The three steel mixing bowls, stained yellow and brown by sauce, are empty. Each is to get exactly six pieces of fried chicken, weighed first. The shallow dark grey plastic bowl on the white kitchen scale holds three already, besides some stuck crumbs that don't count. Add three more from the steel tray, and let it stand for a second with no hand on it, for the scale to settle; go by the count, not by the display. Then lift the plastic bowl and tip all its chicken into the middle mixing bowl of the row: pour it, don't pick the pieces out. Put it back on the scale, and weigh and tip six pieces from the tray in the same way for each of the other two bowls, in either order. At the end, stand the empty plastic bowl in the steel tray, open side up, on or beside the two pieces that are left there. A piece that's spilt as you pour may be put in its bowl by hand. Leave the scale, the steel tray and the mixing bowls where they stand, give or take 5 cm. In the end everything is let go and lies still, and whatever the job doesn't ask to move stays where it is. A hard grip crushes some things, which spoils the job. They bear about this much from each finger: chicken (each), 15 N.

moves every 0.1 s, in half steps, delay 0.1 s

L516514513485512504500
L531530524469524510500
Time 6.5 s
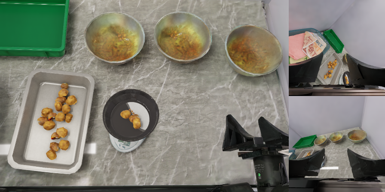C568 R569643297496495600597526505082 L405639280455507589563431536082

L556550541443540517500
L574564553423554521500
L584566547414560526500
L588568536413564524500
L594572512417568523495
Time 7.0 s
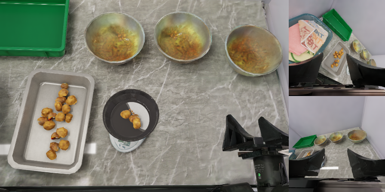C568 R569643297496495600597526505082 L418652290480546587581458541082

L587572494419566522495
L584576481419564519495
L586576474418566517495
L587582476419566516495
L588586477424564515495
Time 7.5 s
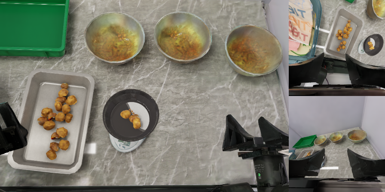C568 R569643297496495600597526505082 L433668290498583556596486524075

L576594485437556512495
L565598490448546507495
L538580492469530503495
L518568490481518503495
L506536495493510501495
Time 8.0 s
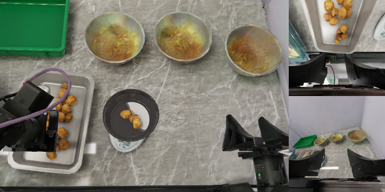C568 R569643297496495600597526505082 L445689286499599515600501498066

L506514500500506497495
L504502502502504499495
L503502500500504500495
L500502497500504500495
L500502497500504500495
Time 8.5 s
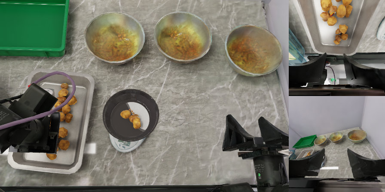C568 R569643297496495600597526505082 L446691286500599516600500497059

L497502497498504501495
L497500497498502501495
L499500498500502500495
L499500498500500500495
L499500498500500500495
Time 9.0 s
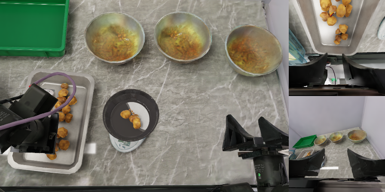C568 R569643297496495600597526505082 L446691286500599516600501495050

L499498498500500500495
L499498498500500500495
hold
hold
hold
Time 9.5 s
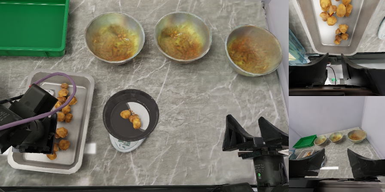C568 R569643297496495600597526505082 L446691286500599516600501495044

hold
L508516506503512497500
L516532513506524495500
L520560514506536495500
L524578516506542495500
L520576514505532496500
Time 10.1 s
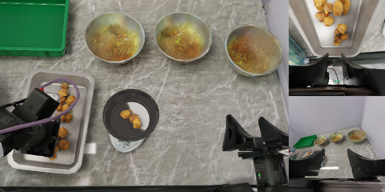C568 R569643297496495600597526505082 L446698285502599515598500482044

L517568514505518496500
L516548515507508496500
L513540515507504496500
L510534512
L506530510502500499500
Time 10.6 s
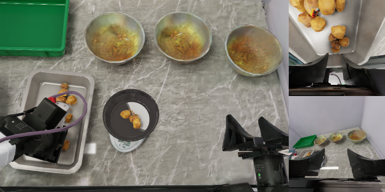C568 R569643297496495600597526505082 L447708285504599515597500475044

L506524510
L506520510
L504518507
L502518506
L501520504
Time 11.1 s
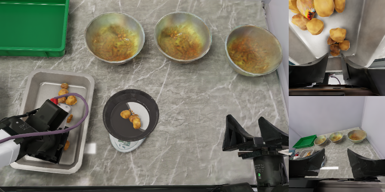C568 R569643297496495600597526505082 L447711285504599515597500474044

L501522502
L501522502
L501522502
L500522503
L500520503
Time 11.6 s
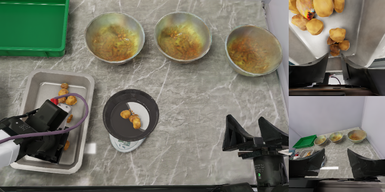C568 R569643297496495600597526505082 L447711285504599515596500474044

L500520503
L501522502
L501522502
L501522502
L500522503
L500522503
L500520503
L501522502
L501522502
L501516502
L500512503
L500512503500498500495
L500512503500498500495
L500514503500500500495
L500514503500498503495
L500514503500498503495
L500514503498498501495
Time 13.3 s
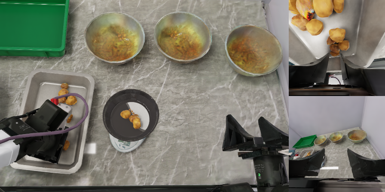C568 R569643297496495600597526505082 L447711285505599515596499474037

L501512502498498501495
L500514500498498501495
L500512500498498501495
L500512500498498501495
L500512500498498501495
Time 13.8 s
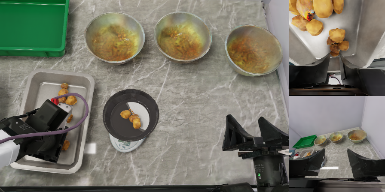C568 R569643297496495600597526505082 L448711285505599515596499474032

L500514500498498501495
L495500494495498504508
L490488488494498505500
L491466487494498505500
L491444487492498506500
